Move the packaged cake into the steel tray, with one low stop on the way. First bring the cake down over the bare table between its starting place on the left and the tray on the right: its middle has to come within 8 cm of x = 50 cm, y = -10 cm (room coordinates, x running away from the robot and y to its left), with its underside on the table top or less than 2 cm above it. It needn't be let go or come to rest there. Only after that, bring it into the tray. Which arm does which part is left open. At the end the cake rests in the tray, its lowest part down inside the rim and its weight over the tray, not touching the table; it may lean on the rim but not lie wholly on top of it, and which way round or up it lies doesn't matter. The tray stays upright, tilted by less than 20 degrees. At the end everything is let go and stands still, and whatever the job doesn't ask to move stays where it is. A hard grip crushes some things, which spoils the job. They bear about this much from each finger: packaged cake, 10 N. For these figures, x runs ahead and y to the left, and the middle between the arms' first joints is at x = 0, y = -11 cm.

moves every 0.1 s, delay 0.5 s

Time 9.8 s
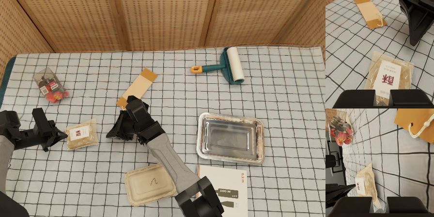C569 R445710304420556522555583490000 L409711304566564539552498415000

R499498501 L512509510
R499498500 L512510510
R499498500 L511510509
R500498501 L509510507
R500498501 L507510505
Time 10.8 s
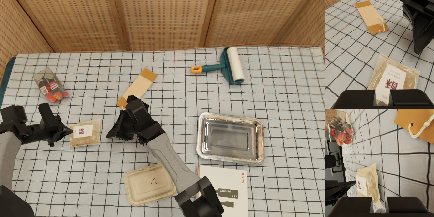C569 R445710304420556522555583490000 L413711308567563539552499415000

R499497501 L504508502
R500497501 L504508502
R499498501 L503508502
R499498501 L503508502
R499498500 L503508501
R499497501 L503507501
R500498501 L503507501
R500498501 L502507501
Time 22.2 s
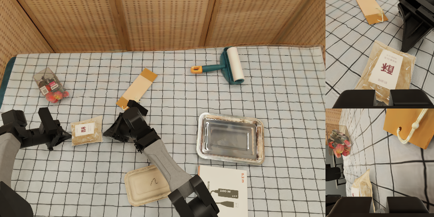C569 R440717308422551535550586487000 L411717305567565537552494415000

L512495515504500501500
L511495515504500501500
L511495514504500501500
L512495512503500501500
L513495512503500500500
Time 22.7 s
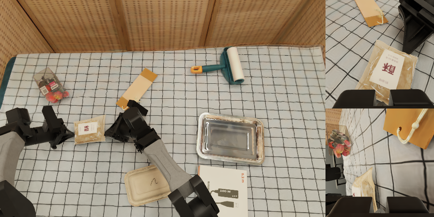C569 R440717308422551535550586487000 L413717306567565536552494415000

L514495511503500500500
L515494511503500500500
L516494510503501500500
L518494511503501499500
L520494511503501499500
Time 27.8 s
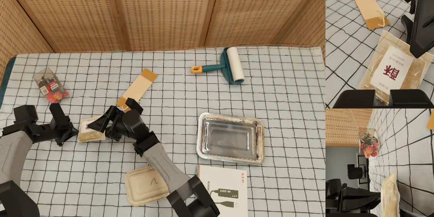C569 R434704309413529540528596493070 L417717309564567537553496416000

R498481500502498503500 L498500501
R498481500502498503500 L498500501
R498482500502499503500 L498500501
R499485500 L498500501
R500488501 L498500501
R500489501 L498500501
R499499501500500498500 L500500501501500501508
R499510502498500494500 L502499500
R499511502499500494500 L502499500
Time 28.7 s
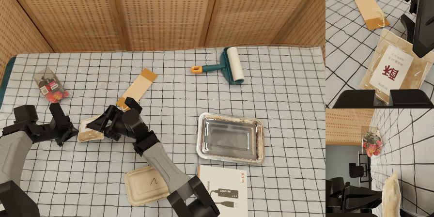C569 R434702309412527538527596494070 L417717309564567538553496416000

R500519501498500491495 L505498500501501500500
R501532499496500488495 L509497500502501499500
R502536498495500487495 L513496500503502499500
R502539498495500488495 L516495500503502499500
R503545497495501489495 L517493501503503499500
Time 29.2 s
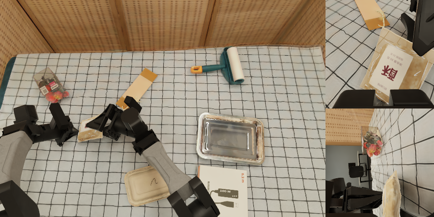C569 R433699310412528538528596493070 L417717309564567538554496416000

R504550497494501489495 L517493502503503499500
R504552497494502489495 L513493502504502499500
R503550498494502489495 L508493502504501500500
R503548498496502490495 L506493502503501500500
R502548498496501491495 L505493504503501500500
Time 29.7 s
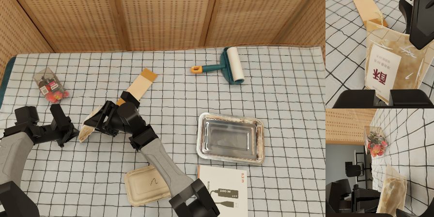C569 R433696310413532537532594493057 L420717308566566537553495415000

R503547499497502492495 L505493504503502501500
R503547499497502492495 L505493504503502501500
R503547499497502492495 L505493504503501501500
R503547499497502492495 L505493504503501501500
R503547499497502492495 L502491504503501501500
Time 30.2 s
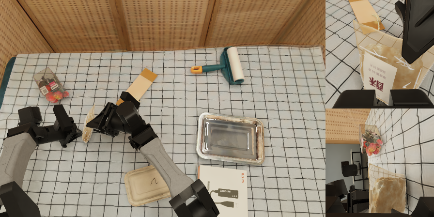C569 R433698310414536535535593491045 L422717307567565537553494415000

R503547499497502492495 L500489504504502501500
R503546499497502492495 L498487504504502501500
R503543499497502493495 L497485505504502501500
R503541499496502493495 L497485504503502501500
R503541498496502493495 L498487504503502501500
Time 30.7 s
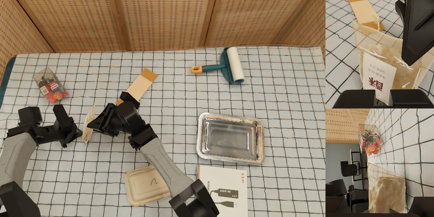C569 R433698309414537535536593491031 L422717307567565537553494415000

R503541498496502493495 L500490503503502501500
R503540498496502493508 L500492501502502501500
R503540498495502493500 L500492501
R504540498495502493500 L499492501
R504540498495502493500 L499492501
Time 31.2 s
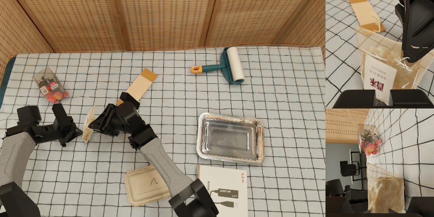C569 R433699310414537535536593492028 L421716308567564537553495415000

R504540498495502493500 L499492501
R504540498495502493500 L500493501
R504540498495502493500 L500493501
R504540498495502493500 L499493501
R504540498495502493500 L499493501
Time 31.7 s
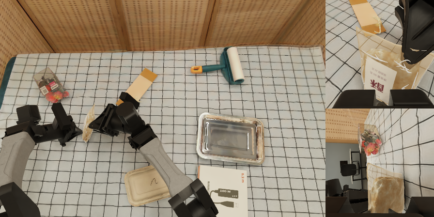C569 R433699310414536535536593493028 L421715308567564538553495415000

R504539498495502493500 L499493501
R505539497495502493500 L500493501
R505539497495502493500 L500493501
R505539497495502493500 L500494500
R505539497495502493500 L499494500
R505539497495502493500 L499494500
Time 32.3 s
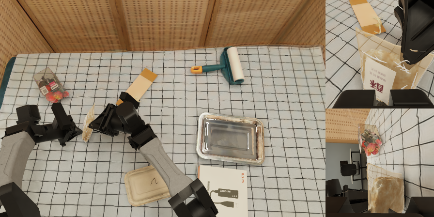C569 R432699310414536535536593493028 L421715308567564538553495415000

R505539497495502493500 L499494500
R505539497495502493500 L500494500
R505539497495502493500 L500494500
R505539497495502493500 L500494500
R505539497495502493500 L500494500
R505539497495502493500 L500494500
R505539497495502493500 L500495501
R505539497495502493500 L499495501
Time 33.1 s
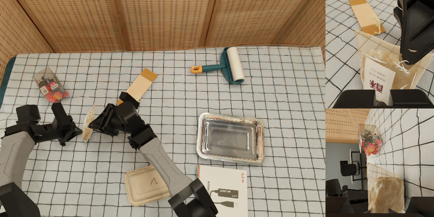C569 R432699310414536535536593493028 L421715308567564537552496415000

R505539497495502493500 L499496501
R505539497495502493500 L500497501
R505539497495502493500 L500498501
R505538497494502493500 L500498501
R505538496494502493500
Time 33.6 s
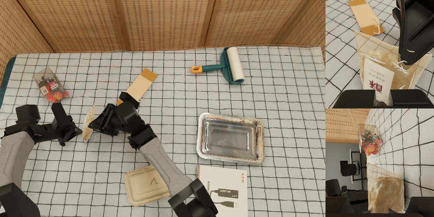C569 R432699310414536535536593493028 L421714308567564537551496414000

R505524497494503493514
R505510497495503494512
R505509498495503496519
R504499500498502500509
R503492504501502504520 L499502500
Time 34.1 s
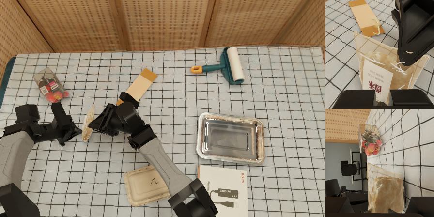C569 R432700310414536536536593494031 L421714308567564537551496414000

R502490505502502506509
R501485508504503509516
R500481510506503511506
R500477512506503511506
R500477512506503511500
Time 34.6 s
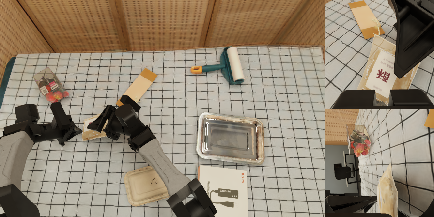C569 R433706309417543536542590487058 L421713308567564537551496414000

R500478510505503509500
R501478509504502509500
R501479508503502508500
R501479508503502507500
R501479507503501507500
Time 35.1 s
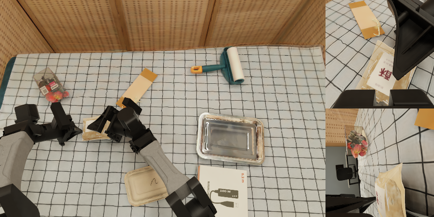C569 R433708310416540538539592489074 L421713308567564537551496414000

R502480507503501507500
R502480507503501506500
R502480507503501506500
R502480507503501506500
R502480507503501506500
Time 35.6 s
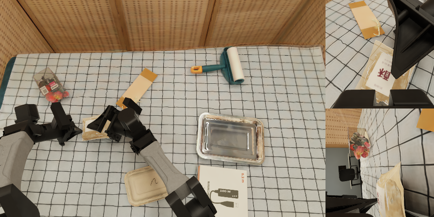C569 R433708310416538539537592489074 L421713308567564537551497414000

R502480507503501506500
R502480507503501506500
R502480507503501506500
R500481505502501506500
R500482504502500505500
R500484503502500504500
R501485503502500503500
R501486503502500503500
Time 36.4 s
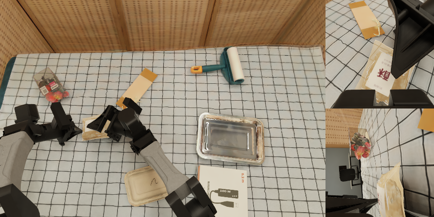C569 R433708310416537540536593490074 L421713309567564538551497414000

R501487503
R501487503
R501488502
R501488502
R501488502
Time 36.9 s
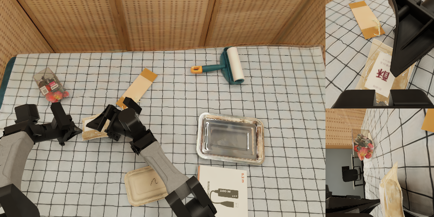C569 R433706311415535541534594490074 L421713309567564538551497414000

R501488502
R502488502
R500496501500500500500 L500503500
R498504500499500498500 L500504500
R498507501499500497500 L501505500
R497510501498500496500 L502506500
R498511502498500496495 L502506500
R499513502497500495495 L504507499
R500513502497500494495 L505506499
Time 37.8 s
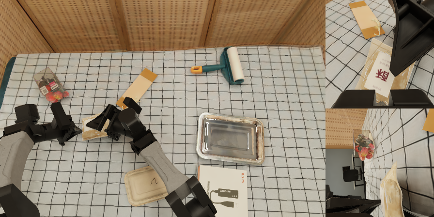C569 R433706311415534541533594490074 L421714309567564538551497414000

R499511502498500494500 L506505499
R500510501498500494495 L507505499
R502512500497500493495 L508505498
R503513499498499493495 L508505498
R503512499498499494495 L508504498
R503510498499499495495 L508505498
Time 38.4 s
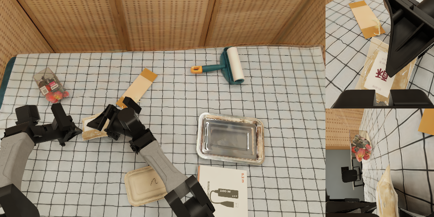C569 R432708312416536541534593489066 L421714309567564539551499414000

R503508498499499496495 L508505498
R503507498500499496495 L508505498
R503508498500499496495 L508504498
R503507498499499497495 L508504498
R503506498499499497495 L508504498
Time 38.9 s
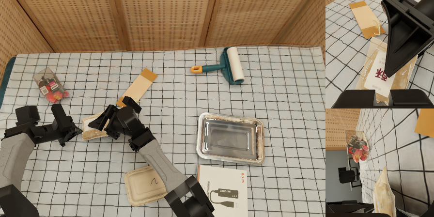C569 R432710312417539540537592487051 L421714309566564539551500414000

R502505497499499497495 L508504498
R502505497499499497495 L508504498
R502504497499499497495 L506503499
R502503497499499497495 L505503498
R502503497500499497495 L502500499
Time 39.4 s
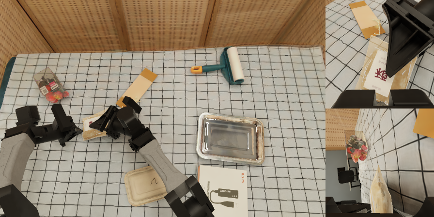C569 R432710312417539540538592487036 L421714309566564539551500414000

R502503497499499498495 L497498499
R502502496500499498495 L495496499
R502502497500499498495 L494494499
R502501497500499498495 L494494499
R501500497500499498495 L494494499
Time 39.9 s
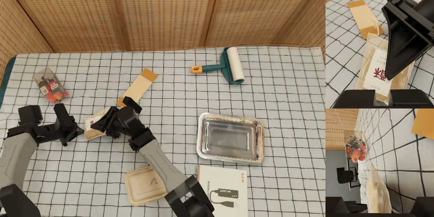C569 R433710312418540540538591487027 L423715309566564538551498414000

R501500497500499498495 L494495499
R501500497500499498495 L494495500
R501500497500499498508 L496496500
R501500497 L496497501
R502500497 L496497501
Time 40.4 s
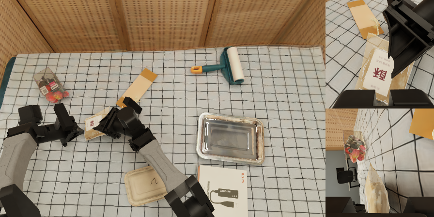C569 R433711312418540540538591487024 L423715308566564538551498414000

R502500498 L495497502
R502500498 L495497502
R502500498 L495497502
R501500497 L495497503
R501500497 L495497503
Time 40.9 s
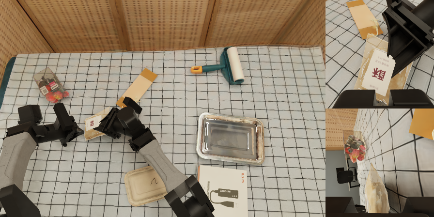C569 R433711312418540540538591487023 L423714308567565537551496414000

R501500497 L495497503
R502500498 L495498503
R502500498 L495497503
R502500498 L495497503
R502500498 L495497503
R502500498 L495497503
R502499498 L495497503
R501500498 L495498503
R501499498 L496500502
R501499498 L497501501
R502499498 L499502500
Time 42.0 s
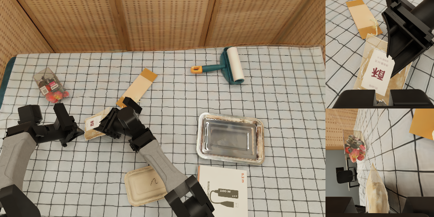C569 R433711312418540540539591488023 L423714308567565537551496414000

R502499498 L500502500
R502499498 L500503500
R501498498 L500503500
R501498498 L500503500
R501489498 L499499500
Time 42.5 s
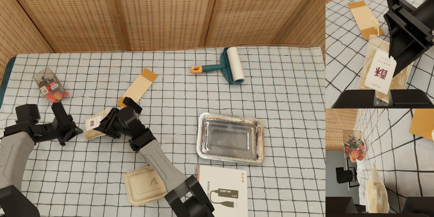C569 R433711312418540540539591488023 L422713308566565538551497414000

R502481499 L497495500
R506467499 L495491499500499499500
R509453499 L494488498500498498500
R508451501 L496490496
R516444504503499503500 L496485496500498498500
R525441507505498504500 L495480496501497499500
R531441507505497505500 L495476496502496499500
R538447506505496506500 L492470494502494499500
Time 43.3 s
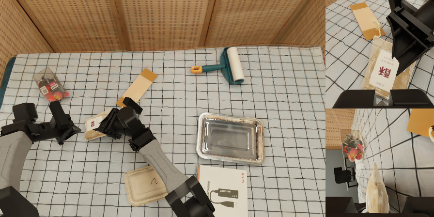C569 R434710310419545538542589484023 L420711309566565538552498415000

R540454503505495507500 L491464491503493499500
R540462500505494507500 L491464488502491499500
R538469500506493507500 L492468485501490498500
R537472501508492508500 L493474483500490497500
R536472501510492509500 L492478484500489498500
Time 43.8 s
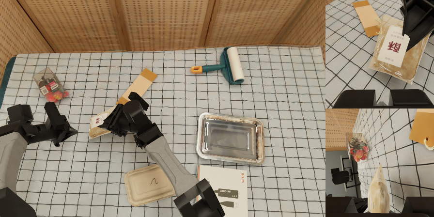C569 R444700312420546539543589483023 L417709307565565539554496416000

R536472502511492509500 L492479485500489498500
R536472504512492509500 L491478488502489499500
R533471505513492510500 L490477490503489500500
R532476505513492509500 L489478490503488500500
R531481504513492509500 L488479490503487501500
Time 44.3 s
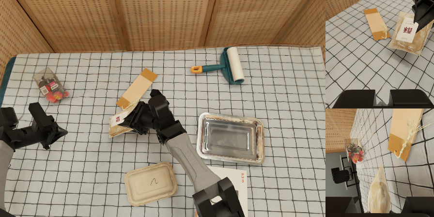C569 R463701311419548534543588479023 L412699302561564547563497422000

R526482503513492508500 L489482491503488501500
R520486503513493508500 L490484492503489501500
R514489504512493507500 L490486493502490502500
R509491504511494507500 L491488494502491502500
R507493505510494506500 L492489494502492502500
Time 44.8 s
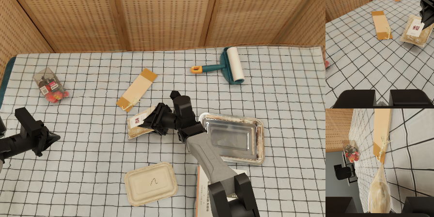C569 R479706312416545532540589480023 L409693297557562554571495430000

R505498505509495505500 L493491495502493502500
R503502504507496505500 L493492496502493503500
R501506504506496504500 L494493497502494503500
R501509503505497504500 L494493496502494503500
R501512503504497504500 L494493497502494502500
